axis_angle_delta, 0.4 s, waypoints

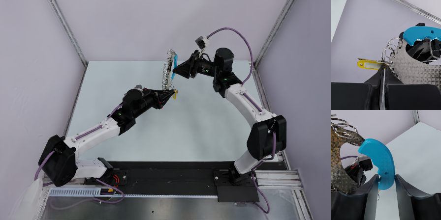R 383 -25 349, 37 93 -2, 84 -34 -42, 27. L 299 3 293, 71 -68 -15, 36 17 92, 2. Camera -192 11 952, 52 2 -85, 1 -100 -1

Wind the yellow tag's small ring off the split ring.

right position: 0.6 -0.6 -0.2; rotation: 0.45 0.89 -0.12 6.1; gripper: 0.0
left position: -0.4 0.4 -0.2; rotation: 0.86 0.51 -0.08 13.1; gripper: 0.0
